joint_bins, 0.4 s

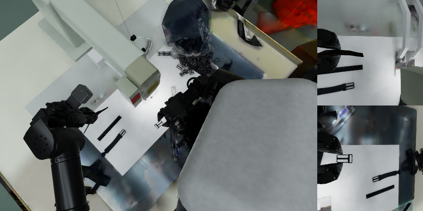R joints 14 -30 27 -132 35 37 66, 261 -50 87, 13 57 -81, 99 -8 9, 18. L joints -36 27 -41 -87 -31 33 -84, 481 123 102, -2 -34 -94, -100 5 0, 9. Camera 176 59 916, 17 -18 -97, -72 -69 0

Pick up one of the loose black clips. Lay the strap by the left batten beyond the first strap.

128 128 128 128 128 128 128 0 125 115 123 164 130 109 147 0
